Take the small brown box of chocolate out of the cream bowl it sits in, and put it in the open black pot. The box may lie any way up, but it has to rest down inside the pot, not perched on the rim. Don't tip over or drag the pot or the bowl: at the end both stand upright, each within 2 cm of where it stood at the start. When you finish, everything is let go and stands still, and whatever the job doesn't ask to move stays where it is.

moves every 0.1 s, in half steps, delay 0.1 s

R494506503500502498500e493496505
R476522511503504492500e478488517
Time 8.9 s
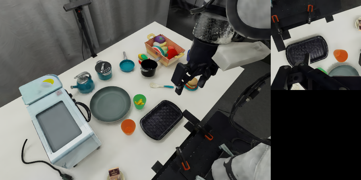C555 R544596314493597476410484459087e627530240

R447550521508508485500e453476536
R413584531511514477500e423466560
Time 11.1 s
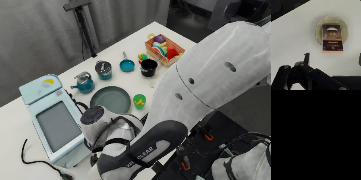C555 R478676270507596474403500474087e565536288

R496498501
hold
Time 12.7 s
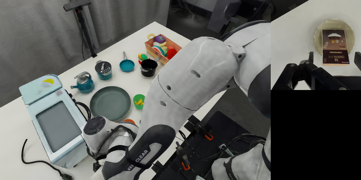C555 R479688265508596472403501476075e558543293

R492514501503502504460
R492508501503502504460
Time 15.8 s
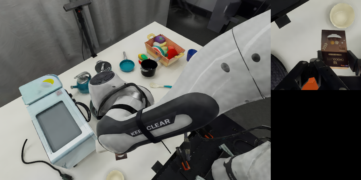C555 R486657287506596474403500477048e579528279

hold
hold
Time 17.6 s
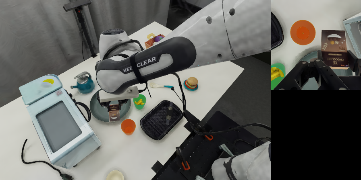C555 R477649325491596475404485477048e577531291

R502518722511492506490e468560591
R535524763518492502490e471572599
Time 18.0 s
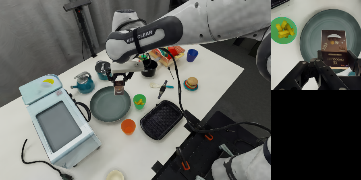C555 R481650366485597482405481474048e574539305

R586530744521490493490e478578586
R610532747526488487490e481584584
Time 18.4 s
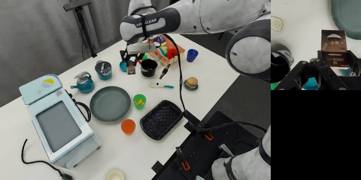C555 R497652402487599492406485470048e573548315

R598524669521488481490e484574558
R598518656521486479490e485570552
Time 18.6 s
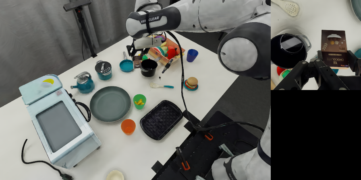C555 R505653414489599496406489467048e574551319

R575516621517488482490e486560543
R540516576510492485490e486546530
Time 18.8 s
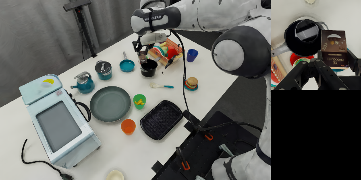C555 R513653425493600501407493465048e573555323

R511514542508494489490
R497512524505494491490
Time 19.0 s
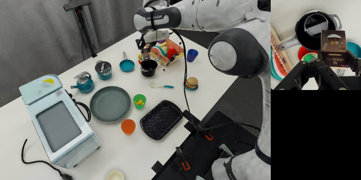C555 R517654430494600502407496464048e573557324

R496510516505496493490
R498510514503496492490
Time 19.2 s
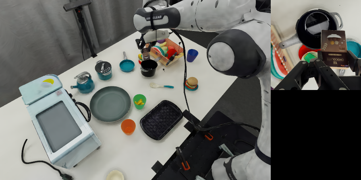C555 R516654431494600503407496464048e573558325

R500512512503496492490
R499512510503496492490
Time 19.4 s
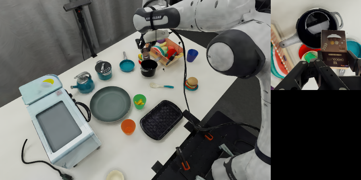C555 R516654431495600503407497463048e573558325

R499510508503498494490
R499504506
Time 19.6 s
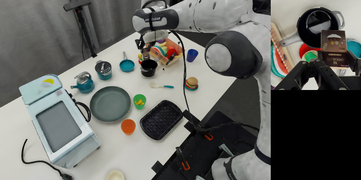C555 R516655432497600504408499461048e572559326

R501500504
R504496503
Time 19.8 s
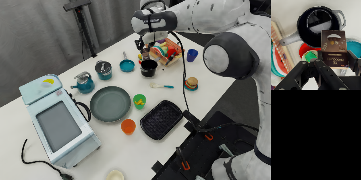C555 R516655432498600504408500461048e572560326

R504496499
R502498498
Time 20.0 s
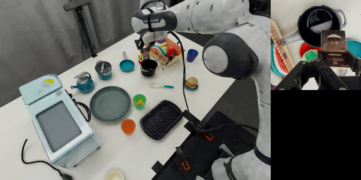C555 R516655433498600505408500461048e572560326

R501500496
R501500496
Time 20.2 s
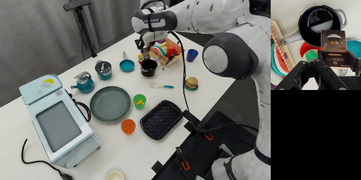C555 R516655433498600505408500461048e572560326

R501500496
R501500496
R501500496
R501500496
R511512493
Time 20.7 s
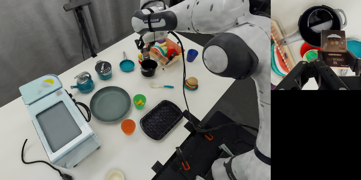C555 R516655433498600505408500462048e572560326

R523524491
R534544488
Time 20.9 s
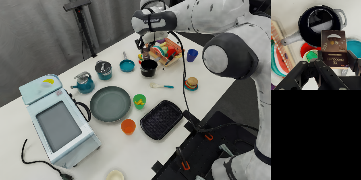C555 R517656433499600504408500462048e572560326

R542556489
R539570493
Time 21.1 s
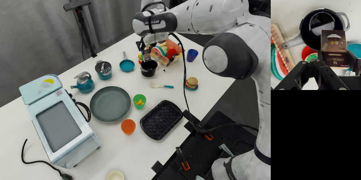C555 R519659432499600503407501462048e572560326

R535580495
R525586497503496504490
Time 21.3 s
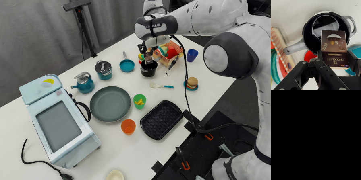C555 R522664431500600503407501463048e572560327

R514588500503496504490
R505582505503494504490
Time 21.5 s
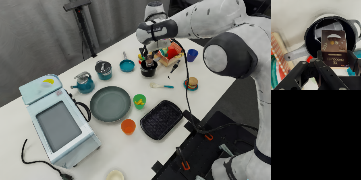C555 R524670430500600503407501464048e573561327

R501576506503494504490
R499562510503494504490
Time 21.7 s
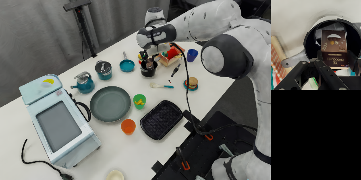C555 R524676430500600503407501464048e572563328

R499552510503494504490
R498540512503494504490
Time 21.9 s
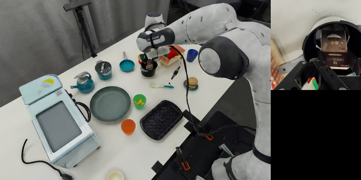C555 R524681430500600503407501464048e572565329

R496530512505494505490
R496518514505494505490
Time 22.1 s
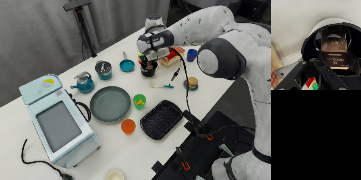C555 R524684429500600502407501464048e571567330

R496510514505494505490
R496506512503494504514
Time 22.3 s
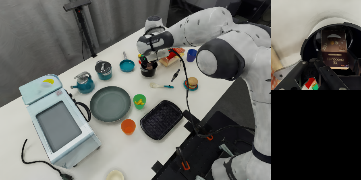C555 R524685430500600503407501464048e571567330

R498504512503494504510
R498504512503494504510
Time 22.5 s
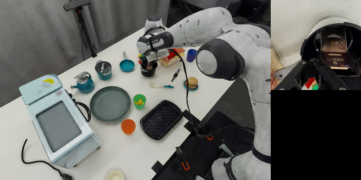C555 R524685430500600503407501464050e571567330

R498504512503494504505
R499504510503496504500
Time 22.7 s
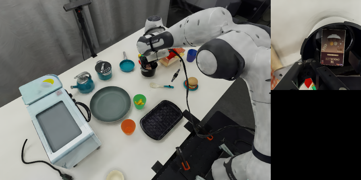C555 R524685430500600504407501463058e571567330

R499506506
R498504502
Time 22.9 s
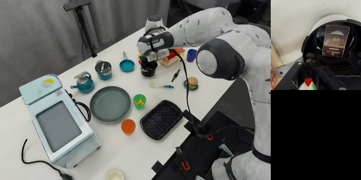C555 R524685431499600505407501462058e571568331

R496502497
R495500495
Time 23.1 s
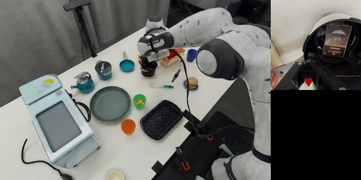C555 R525686432499600505408501462058e572568331

R497498496
R499498496
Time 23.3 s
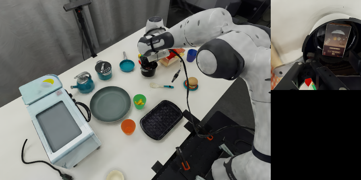C555 R524686431498600505408500462058e572568331

R501482496
R501464496
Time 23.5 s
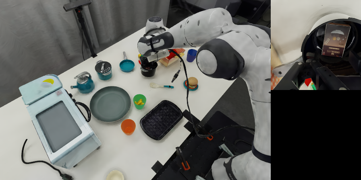C555 R524686431498600505408500462058e572568331

R501430496
R501400492
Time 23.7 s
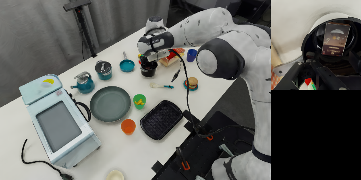C555 R524684432498600506408500462058e572567331

R504372486496500499518
R509356479494500497518
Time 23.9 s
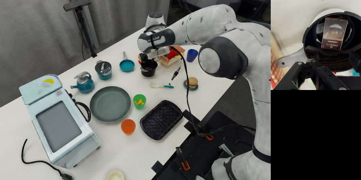C555 R523678433497600507408500462059e572565329

R509358475494500497528
R512366473494500497518
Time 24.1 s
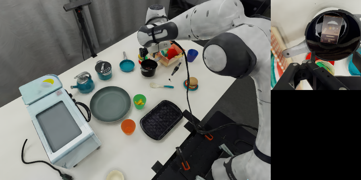C555 R523668433497600507408500462073e573561327

R511410475494500497510
R511450477494500497500
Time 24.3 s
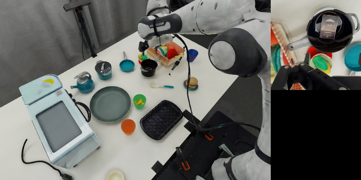C555 R523659433497600507408500462087e575557325

R509482479494500497500
R509498481494500497500
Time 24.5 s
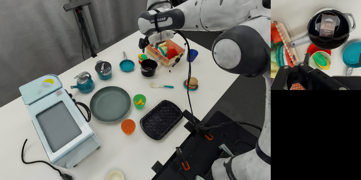C555 R523654432497600507408500461087e575555324

R509500481494500497500
R508498483494502497500
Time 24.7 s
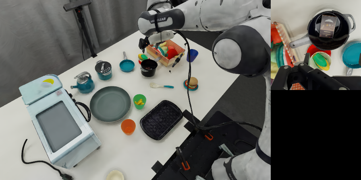C555 R524655432497600507408500461087e575555323

R506494487
R505492491
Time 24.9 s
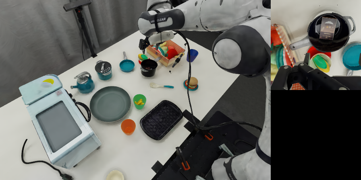C555 R524655431498600505408500461087e575555323

R503492494
R503494496
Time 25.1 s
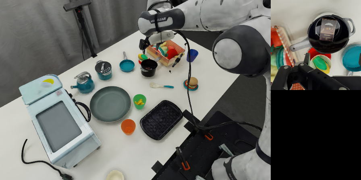C555 R524655430498600504408500461087e575554323

hold
hold
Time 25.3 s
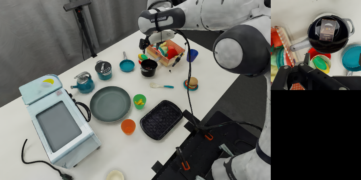C555 R524654430498600504408500461087e575554323

hold
hold
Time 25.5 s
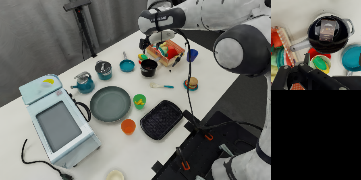C555 R524654430498600504408500461087e576554323

hold
hold
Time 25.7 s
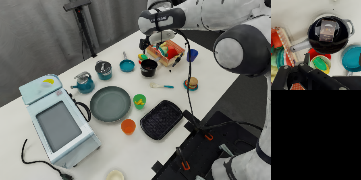C555 R524654430498600504408500462087e576554323

hold
hold
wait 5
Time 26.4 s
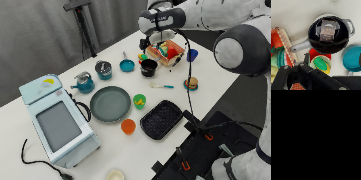C555 R525654430498600504407500462087e576554323

hold
hold
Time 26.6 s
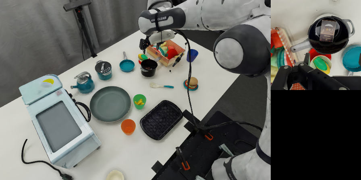C555 R525654430498600504407500462087e576554323

hold
hold
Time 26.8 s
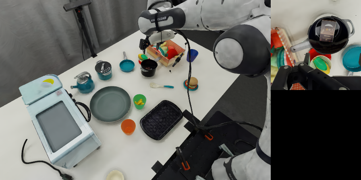C555 R525654430498600504407500462087e575554323

hold
hold
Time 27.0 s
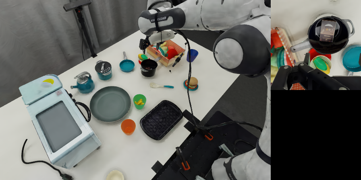C555 R525654430498600504407500462087e575554323

hold
hold
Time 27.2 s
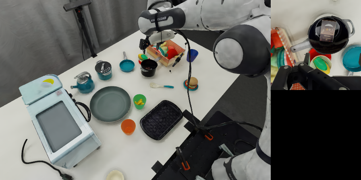C555 R525654430498600504407500462087e575554323

done
